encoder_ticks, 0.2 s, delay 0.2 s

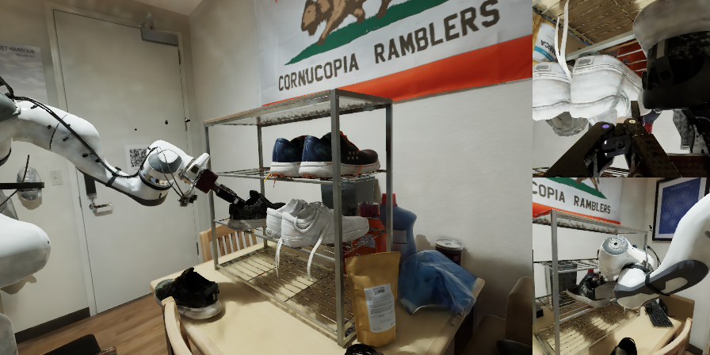R joints -78 -40 86 -131 -11 161 63, 638 52 327, 61 -52 -60, 61 79 -5, 36. Camera 110 -657 514, 67 73 -12, 73 -68 -6
1155,1597,3025,555,1919,3881,2768,36

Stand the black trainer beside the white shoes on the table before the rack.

1150,1601,3031,560,1921,3874,2765,36
